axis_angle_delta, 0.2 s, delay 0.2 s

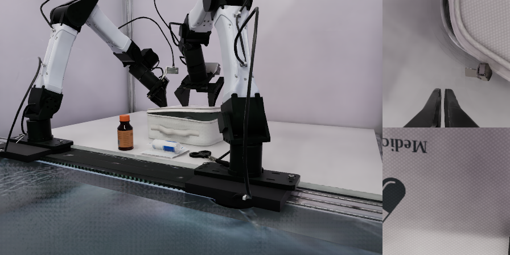R 338 -36 108, 46 1 -89, 0 -100 -1, 85. L 440 157 84, 37 -65 -67, -88 -47 -3, 0. Camera -570 -490 237, 87 46 -19, 47 -88 0

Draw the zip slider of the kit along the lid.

right position: -0.6 -0.3 -1.5; rotation: -0.36 0.93 0.01 2.5; gripper: 8.6
left position: -1.8 -0.7 0.6; rotation: -0.26 -0.32 -0.91 27.0
